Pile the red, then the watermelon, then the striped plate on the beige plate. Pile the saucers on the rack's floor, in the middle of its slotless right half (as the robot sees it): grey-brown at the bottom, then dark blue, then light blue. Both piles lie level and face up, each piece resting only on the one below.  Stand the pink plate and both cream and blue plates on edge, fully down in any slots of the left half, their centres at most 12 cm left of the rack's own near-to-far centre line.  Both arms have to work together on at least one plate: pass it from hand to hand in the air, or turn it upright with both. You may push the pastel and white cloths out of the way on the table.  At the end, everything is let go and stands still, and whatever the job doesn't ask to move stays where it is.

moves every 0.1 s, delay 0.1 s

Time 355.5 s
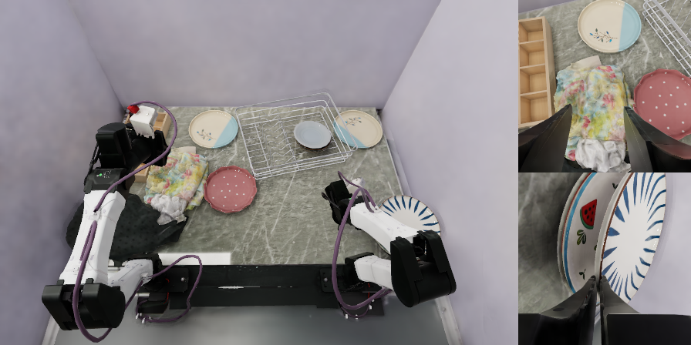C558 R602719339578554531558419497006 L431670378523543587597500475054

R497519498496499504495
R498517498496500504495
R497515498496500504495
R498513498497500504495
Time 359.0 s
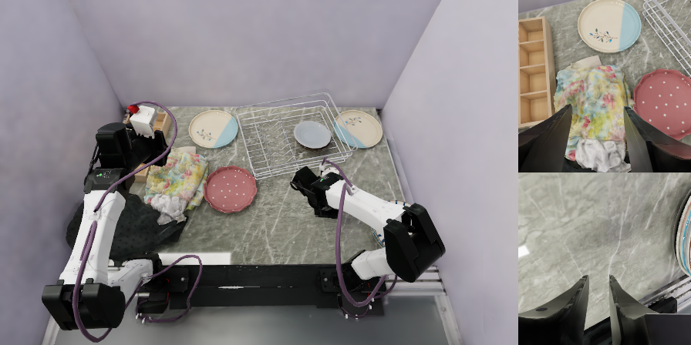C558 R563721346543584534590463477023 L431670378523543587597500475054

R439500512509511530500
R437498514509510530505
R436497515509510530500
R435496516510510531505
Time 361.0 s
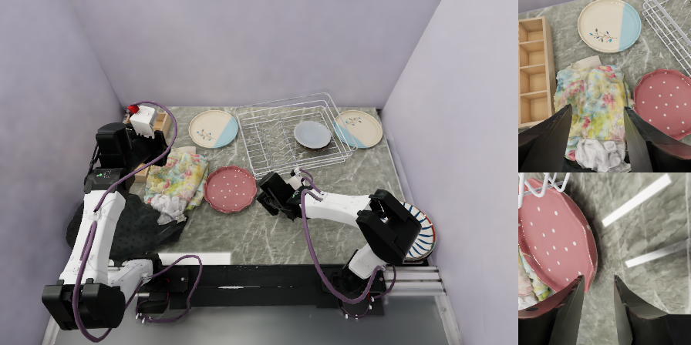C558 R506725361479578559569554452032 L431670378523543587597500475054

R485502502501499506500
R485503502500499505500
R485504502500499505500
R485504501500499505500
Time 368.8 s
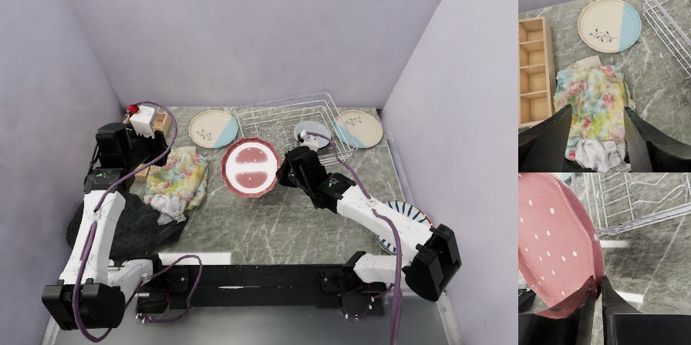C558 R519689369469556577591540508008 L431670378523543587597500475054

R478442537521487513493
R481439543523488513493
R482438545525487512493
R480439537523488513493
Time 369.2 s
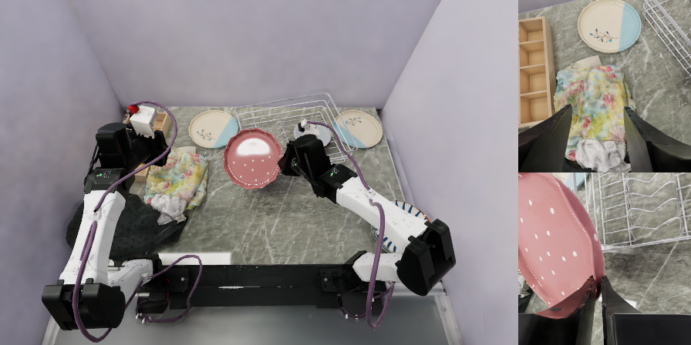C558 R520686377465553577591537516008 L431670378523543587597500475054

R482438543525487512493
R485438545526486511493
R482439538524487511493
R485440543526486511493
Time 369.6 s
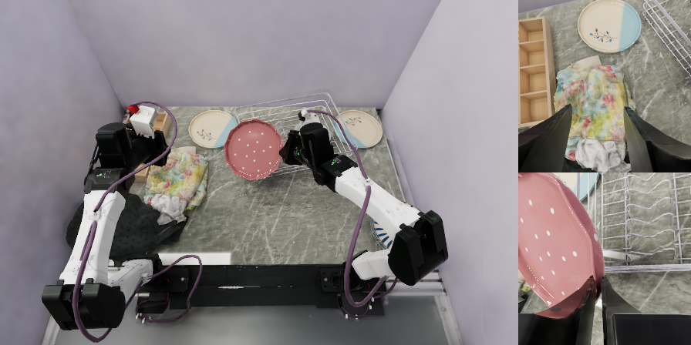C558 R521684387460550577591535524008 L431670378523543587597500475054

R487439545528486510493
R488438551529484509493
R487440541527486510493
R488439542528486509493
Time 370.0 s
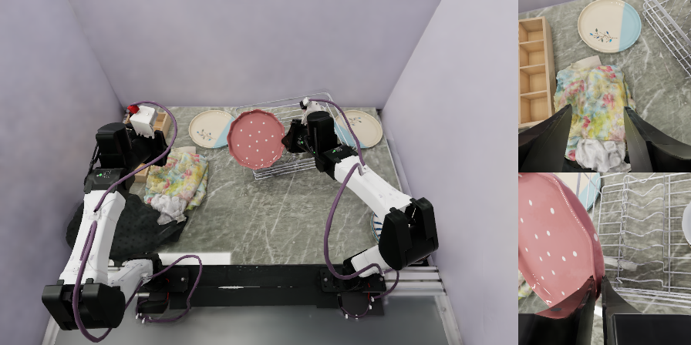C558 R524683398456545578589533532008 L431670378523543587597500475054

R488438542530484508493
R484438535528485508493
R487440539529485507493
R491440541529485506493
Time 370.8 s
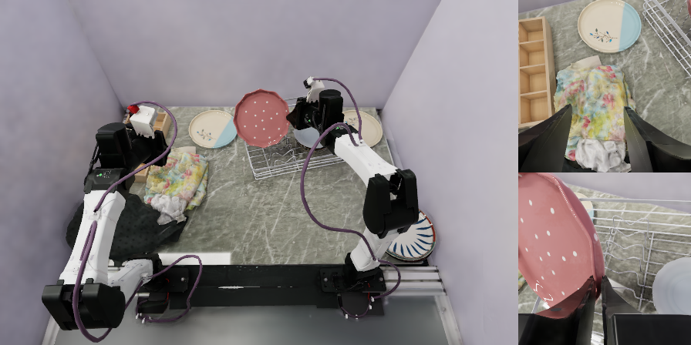C558 R528680421446533577584524549008 L431670378523543587597500475054

R492440546534480502493
R492441545535479501493
R494442544535479500493
R495445539534480500493
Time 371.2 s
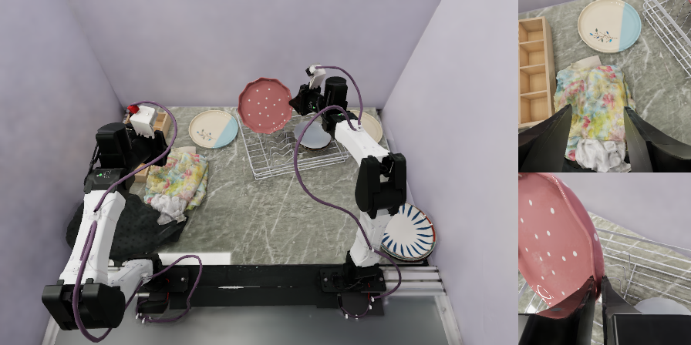C558 R530678437438524575578514560008 L431670378523543587597500475054

R498449538534480498493
R498452535534479497493
R496453528532481498493
R497457521530482498493
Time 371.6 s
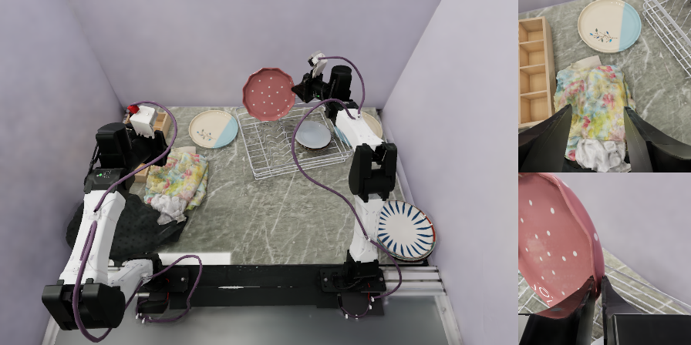C558 R533676451430515570571501571008 L431670378523543587597500475054

R496460515528483498493
R494458508525485498493
R493464500521488499493
R492471492518490500493
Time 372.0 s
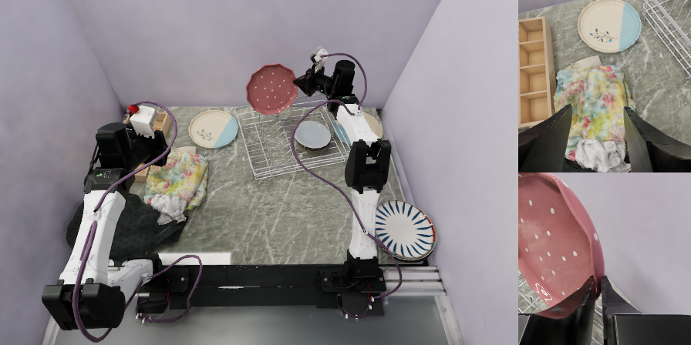C558 R535676459424509565564491576008 L431670378523543587597500475054

R493474491516492501493
R494475492515493501493
R494478492514494501493
R494477492514494502493
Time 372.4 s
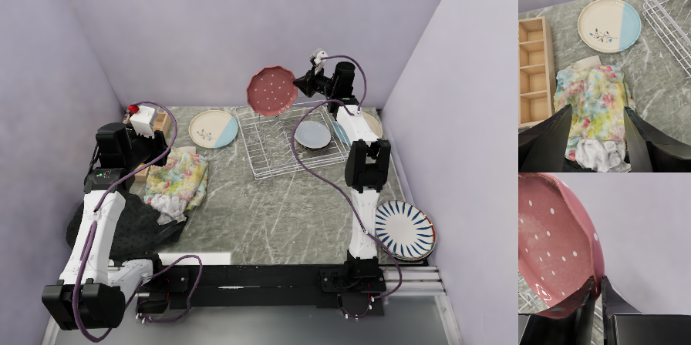C558 R535678459423508563562489578008 L431670378523543587597500475054

R494478492514494502493
R495478491514494502493
R495477491514494502493
R495473492514494502493
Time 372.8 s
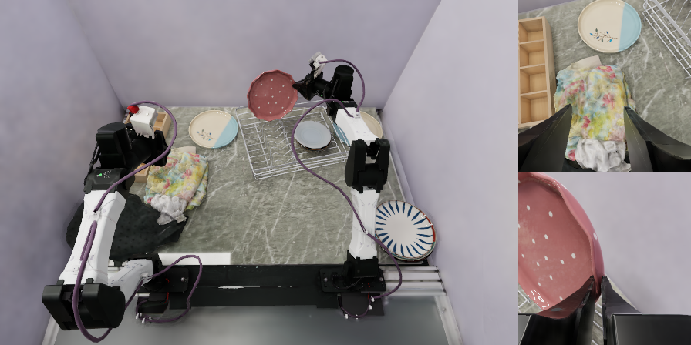C558 R534681458422508563562488578008 L431670378523543587597500475054

R495469492514494502493
R494465492514494502493
R494466492514494502493
R494467492513495502493
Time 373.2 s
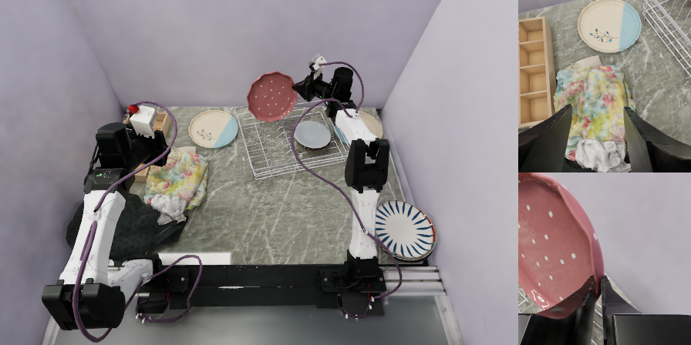C558 R534682458422507562561488578008 L431670378523543587597500475054

R494467492513495502493
R495468493512495501493
R497468494511497501493
R499468496510498501493
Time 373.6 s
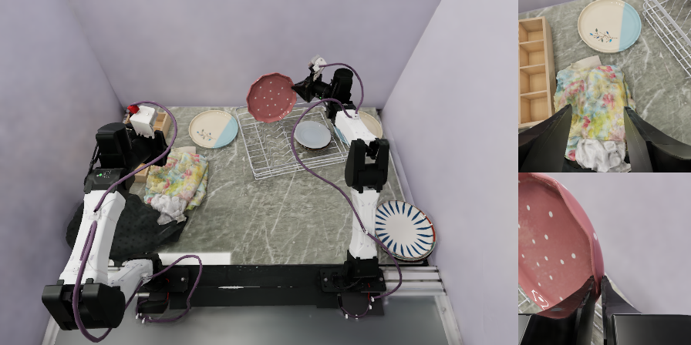C558 R533682457420505560559486580008 L431670378523543587597500475054

R499471497509500501493
R500475498507500501493
R501483499505501501493
R501493501
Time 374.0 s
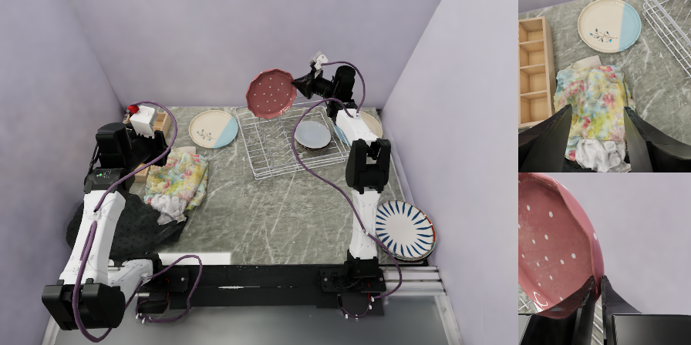C558 R533675456419500558557480580008 L431670378523543587597500475054

R501504502
R501511503497501500493
R502512503496501500493
R501511503496501500493
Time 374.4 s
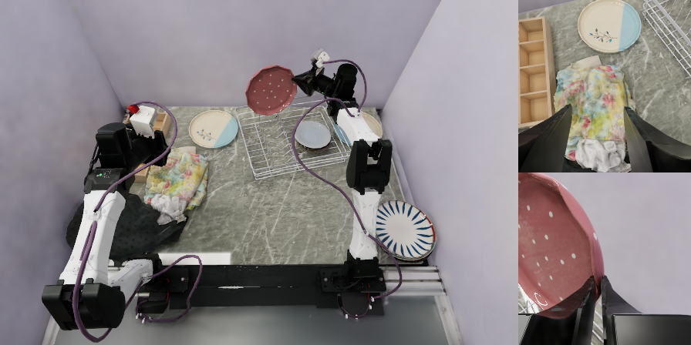C558 R533671455418497558557478579008 L431670378523543587597500475054

R501511503496501500493
R500511503497501500493
R501511503497501500493
R501510503497501500493
R501510503497501500493
R501510503
R500508502
R500507502
R500507502
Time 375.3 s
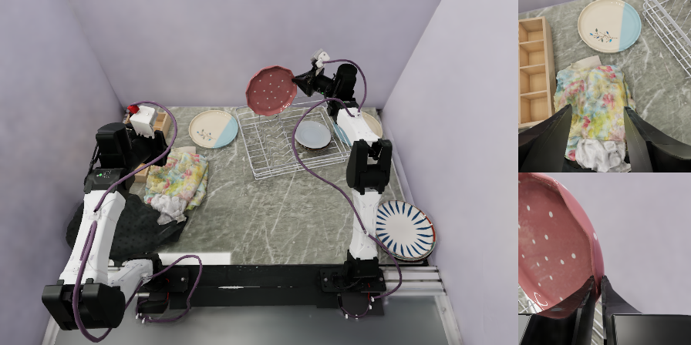C558 R533672456419498559558479579008 L431670378523543587597500475054

R500507502
R500506502
R499504501
hold
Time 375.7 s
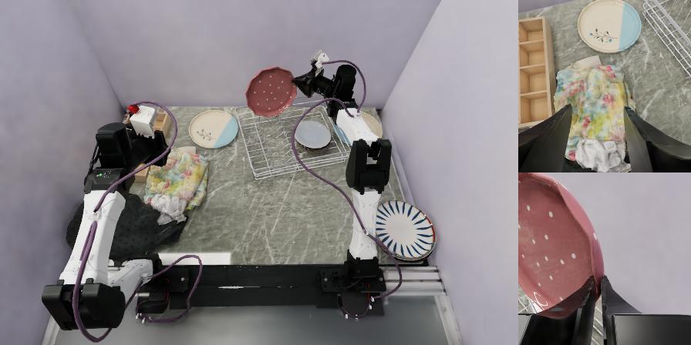C558 R533674456419499559558480579008 L431670378523543587597500475054

R500497499
R500496499
R500496499
R500496499
R500496499
R500496499
R500496499
R500496499
R500503499506501499493
R500509498511503498493
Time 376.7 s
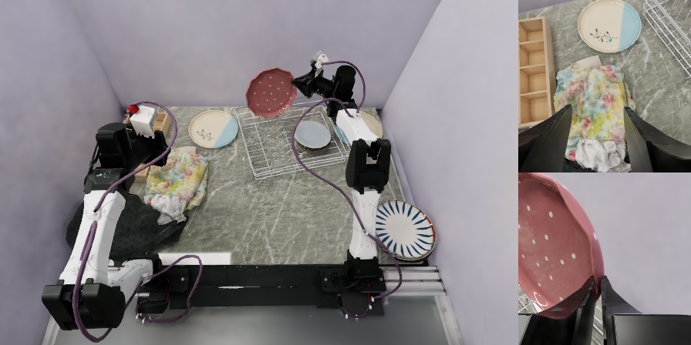C558 R533675456419499559558480579008 L431670378523543587597500475054

R500515498512503497493
R502513499513504497493
R501501500514503497493
R501502499512502498493
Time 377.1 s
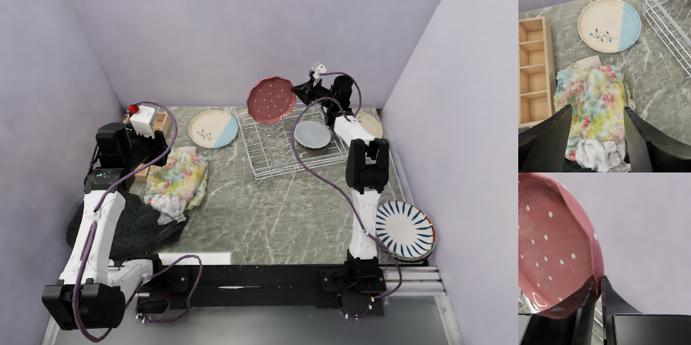C558 R533683456420499561559478577008 L431670378523543587597500475054

R501509496508501498493
R501512492507500498493
R501514491507500498493
R502516490506500498493
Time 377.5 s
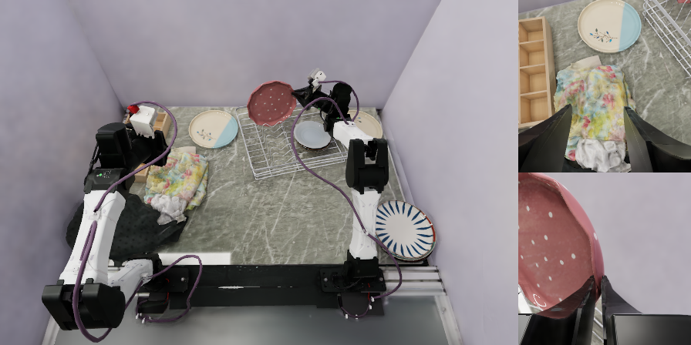C558 R534688454421497562560475576008 L431670378523543587597500475054

R501516491506500499493
R501515493506499499493
R500509495506499499493
R500511497505499499493
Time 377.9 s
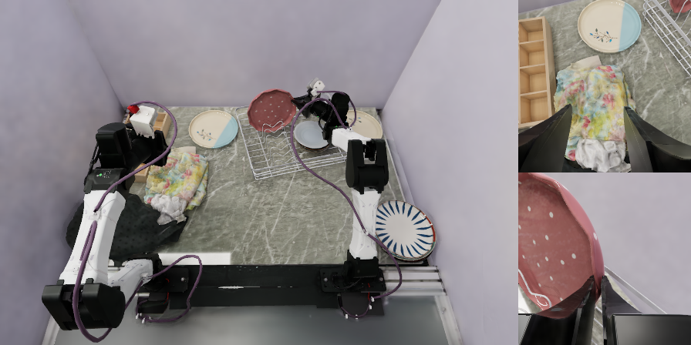C558 R534694452422497562561473575008 L431670378523543587597500475054

R499515497504499499493
R499518498502499499493
R499518498
R499518499
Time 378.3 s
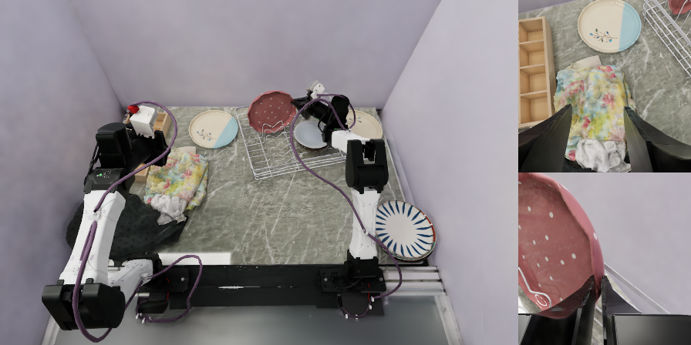C558 R534696452422496562561472574008 L431670378523543587597500475054

R499517499500499498493
R499516500
R499515500
R499516500500499498493
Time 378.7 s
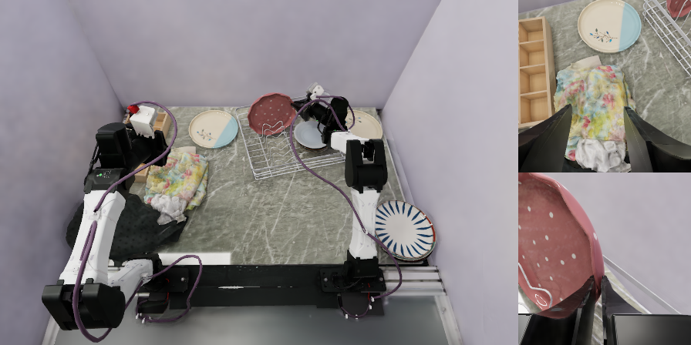C558 R534698452422496562561473575008 L431670378523543587597500475054

R499517500
R500515500500499498521
R500513500500499498521
R500513500500499498518
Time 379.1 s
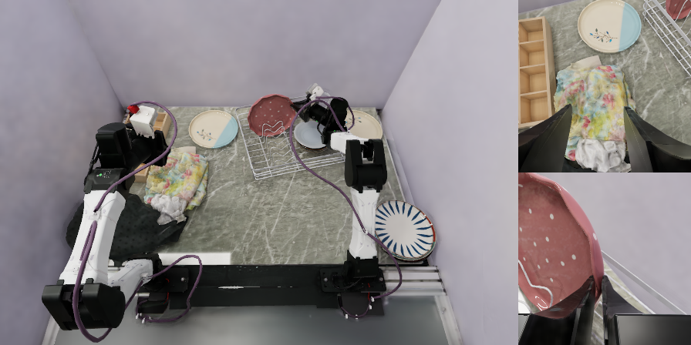C558 R534699452421496562560473575018 L431670378523543587597500475054

R500516500498499498500
R500519500497499498500
R500520500496499497500
R499520500496499498500
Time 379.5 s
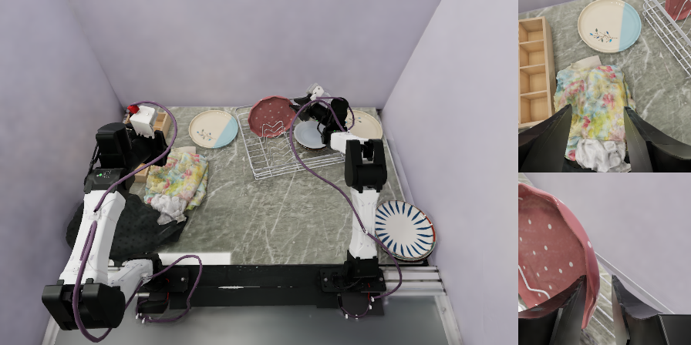C558 R534697452421494562560471574027 L431670378523543587597500475054

R499519499496499498500
R499518499496499498500
R500514500496500498500
R500508500
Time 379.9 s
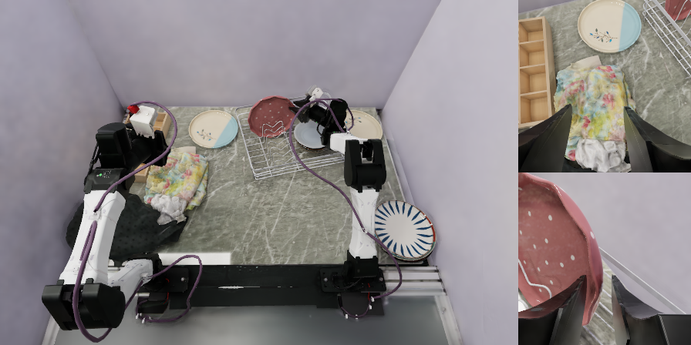C558 R534701452421497561560472575027 L431670378523543587597500475054

R500503500
hold
hold
R500497500
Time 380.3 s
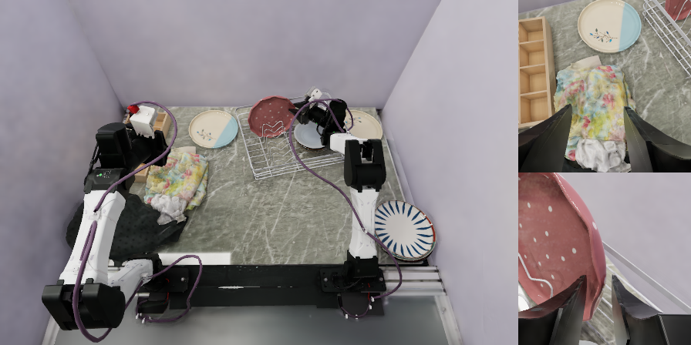C558 R534703451421499561559473576027 L431670378523543587597500475054

R500497500
R500497500
R501497500
R501497500
R501497500
R500498500
R502496498
R505495496
R509493492
R511491487
R516485482
R518472479504499501500
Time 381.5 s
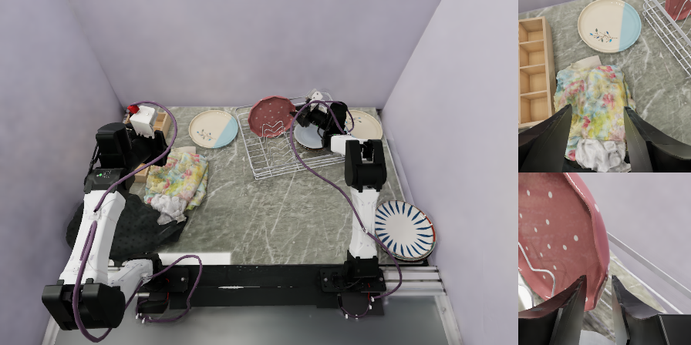C558 R536707450422502562560476576027 L431670378523543587597500475054

R516460483504501503500
R513455486503504506500
R513456489498509510500
R517460488494513513500
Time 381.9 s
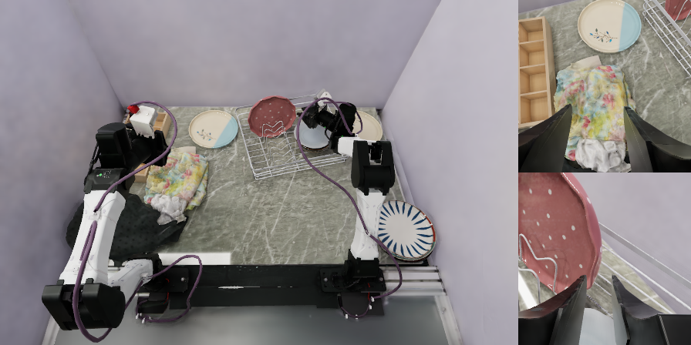C558 R542702446424501565563478574027 L431670378523543587597500475054

R521463490491516515500
R525464491490518516500
R529466492489520517500
R531470492488521517500
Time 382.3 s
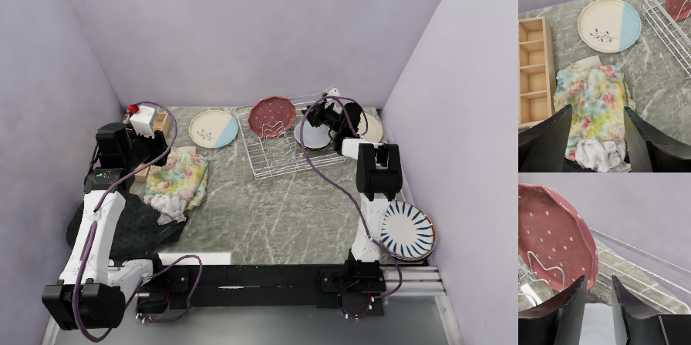C558 R547695443433500574574492567027 L431670378523543587597500475054

R532475491487521518500
R532480490486520518500
R534485489486520518500
R536488488485521518500
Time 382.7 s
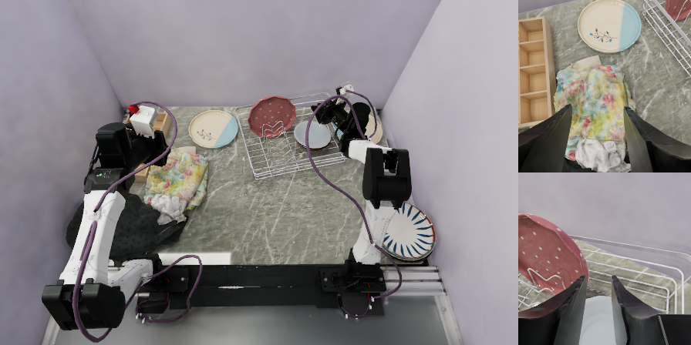C558 R556689441448501586585511551027 L431670378523543587597500475054

R537490487485521518500
R537491486486521518500
R538493486486520518500
R539496485486520518500
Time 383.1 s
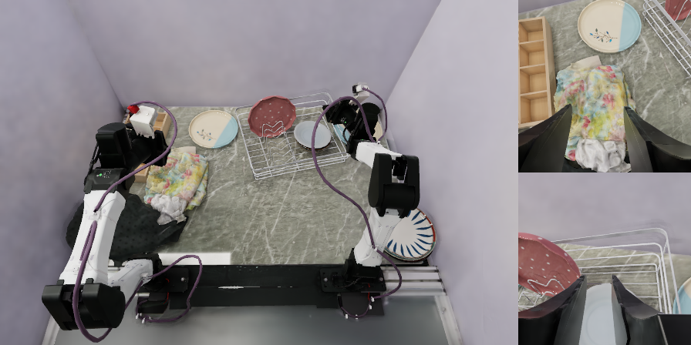C558 R566687438465506594590529532027 L431670378523543587597500475054

R539498484486520518500
R539501483486520518500
R538502483486520518500
R538504483486520518500
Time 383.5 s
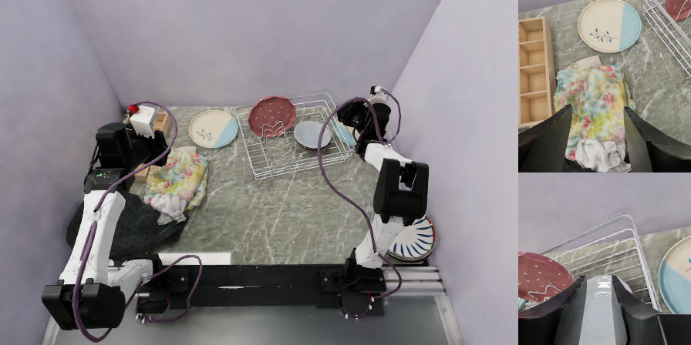C558 R578687435482515597589545509027 L431670378523543587597500475054

R539507482486521518500
R539509482486521518500
R538510483487521518500
R537510483488520518500
